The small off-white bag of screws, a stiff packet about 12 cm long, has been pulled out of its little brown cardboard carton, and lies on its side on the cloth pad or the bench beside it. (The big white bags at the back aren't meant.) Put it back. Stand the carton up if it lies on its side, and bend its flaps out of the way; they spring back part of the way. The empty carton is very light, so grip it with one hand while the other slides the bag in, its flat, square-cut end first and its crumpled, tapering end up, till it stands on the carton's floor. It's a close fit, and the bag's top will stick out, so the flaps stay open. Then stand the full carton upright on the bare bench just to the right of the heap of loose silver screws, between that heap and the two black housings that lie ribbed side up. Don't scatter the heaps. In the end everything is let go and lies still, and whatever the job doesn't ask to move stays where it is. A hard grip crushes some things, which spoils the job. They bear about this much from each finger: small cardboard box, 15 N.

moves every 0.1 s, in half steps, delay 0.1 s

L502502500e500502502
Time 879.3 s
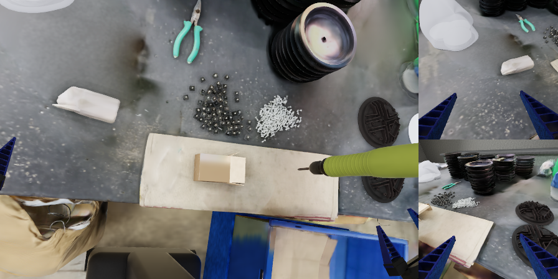C569 R661640232468528591595505532104e651591116 L462639273538558572588500453103e436606159

L509504502500502498500e499508504
L521508504499504494500e498516511
L530512506498506490500e497522517
L541516508496508489500e497530523
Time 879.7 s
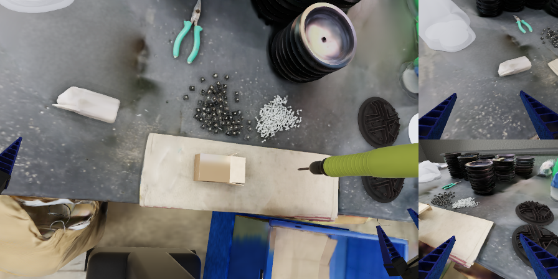C569 R661640232468528591595505532104e651591116 L465641274541557571587497451103e436608160

L551516509496512489500e497536531
L564516511497514486500e498540537
L574518511495516487500e501542543
L586518510495520487500e501544551
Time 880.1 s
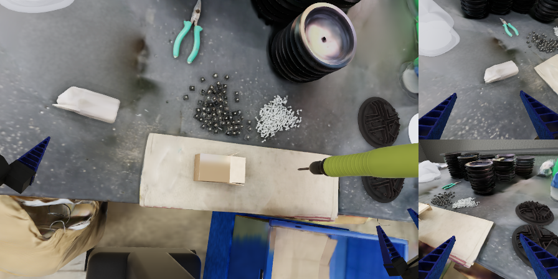C569 R661640232468528591595505532104e651591116 L476644276552556565582488444103e436615167

L596514510495524487500e505544560
L601512505493526487500e506542568
L609508503494528489500e510538574
L616506498494532493500e513532581
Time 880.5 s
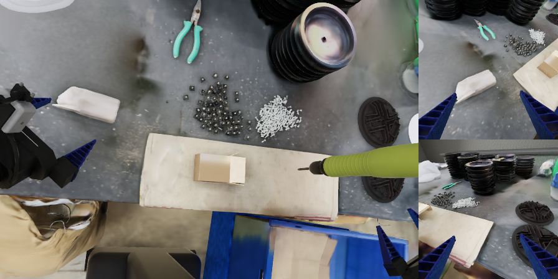C569 R661640232468528591595505532104e651591116 L496647277567553552570479432103e437623179

L619504491493534497500e519526588
L617500485494536501500e522520591
L616500477497538503500e526512593
L609500473497538507500e530502594
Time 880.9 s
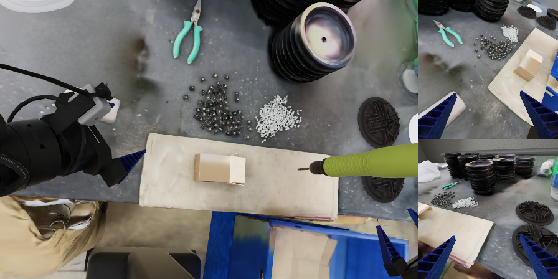C569 R661640232468528591595505532104e651591116 L520648275578554531551475418103e441628197

L599502466497538513500e534494593
L590502464499538516500e536484592
L578504465502536520500e539476588
L564506466503534524500e540468583
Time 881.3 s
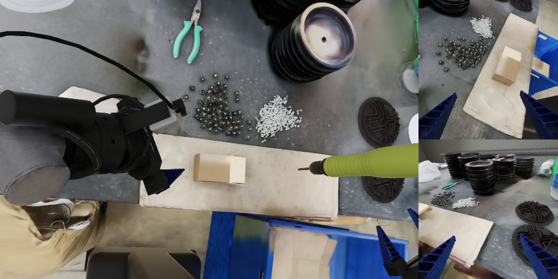C569 R661640232468528591595505532104e651591116 L540649268578562509529477407103e447626215

L552506466505532525500e543462577
L541510471506530527500e541456569
L529512475508526529500e542452561
L517510484511522530500e540450553
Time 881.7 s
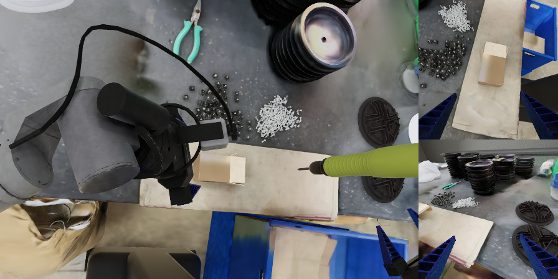C569 R661640232468528591595505532104e651591116 L550651261565576495512484402103e456619230

L508508488511520530500e538452545
L503506493510516528500e535452538
L498506498511514524500e531456530
L494504501511512522500e525460523
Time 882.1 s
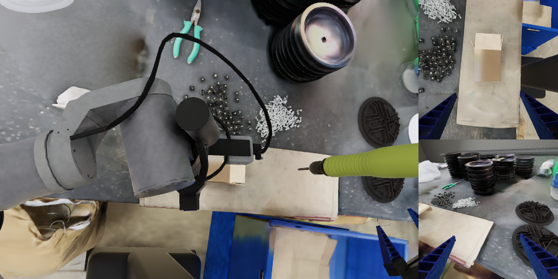C569 R661640232468528591595505532104e651591116 L551653259547588494501493400103e463609239

L491502504509508521500e522464518
L493500506508504517500e519470514
L495500505506504511500e512480508
L497500503503502505500e507488505
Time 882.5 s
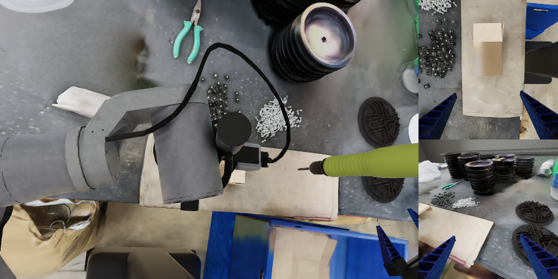C569 R661640232468528591595505532104e651591116 L550653260535593497496499400103e467602242

Le502496502
hold
hold
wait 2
L516516499501500504473
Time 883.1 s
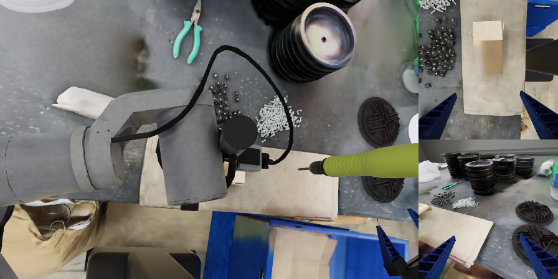C569 R661640232468528591595505532104e651591116 L550653260534594498496499400103e469602243

L534530497502500508473
L547540490500502510484
L543538493500502510500
L538532494500502508500
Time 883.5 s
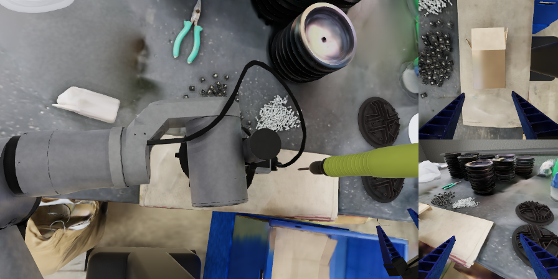C569 R661640232468528591595505532104e651591116 L557659259529596499496500400077e476603246

L520518498
L514516497
L516518499
L518520496
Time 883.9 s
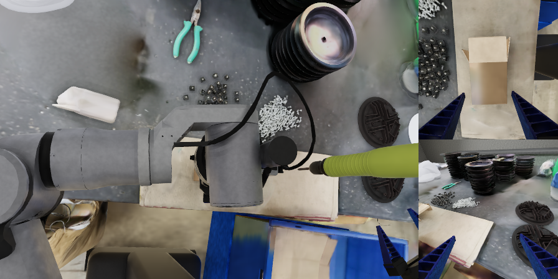C569 R661640232468528591595505532104e651591116 L561663259526597499495500400076e482605248

L514518497498500502500
L509512496e511496504
L508510498
L506508501
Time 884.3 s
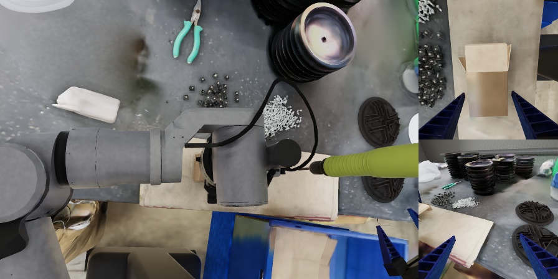C569 R661640232468528591595505532104e651591116 L564666259525597499495500400076e485606249

L508510498
L507508496
L507510496
L506510499
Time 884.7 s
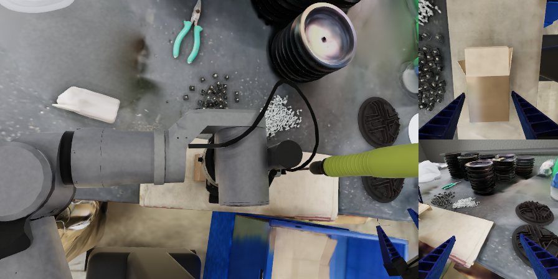C569 R661640232468528591595505532104e651591116 L565668259525597499495500400076e486606249

L503506497
L502504498
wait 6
L500500500500500500495
L500500500500500500495
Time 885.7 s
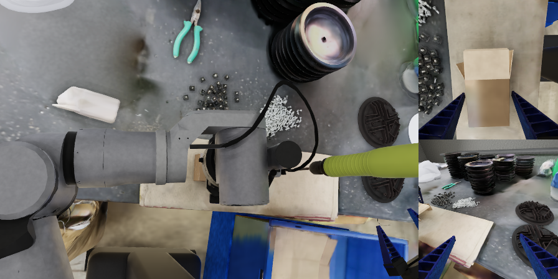C569 R661640232468528591595505532104e651591116 L565669259525597499495500400075e486607249

L500500500500500500494
L500500500500500500494
L500500500500500500494
L500500500500500500494
